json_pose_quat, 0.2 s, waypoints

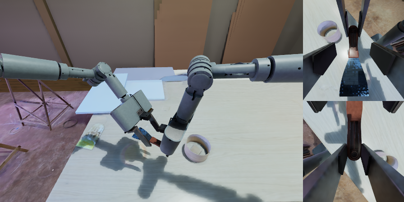R 567 -60 151, 9 14 -99, 85 -52 0, 28. L 604 0 176, -34 -55 -77, -85 52 0, 74. Base. Camera 302 -2 578, 80 1 -60, 0 -100 -2
{"right": {"position": [0.567, -0.060, 0.151], "rotation": [0.041, -0.869, -0.488, -0.074], "gripper": 0.028}, "left": {"position": [0.604, 0.000, 0.176], "rotation": [0.299, 0.459, -0.820, 0.167], "gripper": 0.074}, "base": [0.000, 0.000, 0.000]}

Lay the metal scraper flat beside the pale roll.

{"right": {"position": [0.568, -0.060, 0.151], "rotation": [0.042, -0.869, -0.488, -0.074], "gripper": 0.000}, "left": {"position": [0.606, 0.003, 0.184], "gripper": 0.088}}
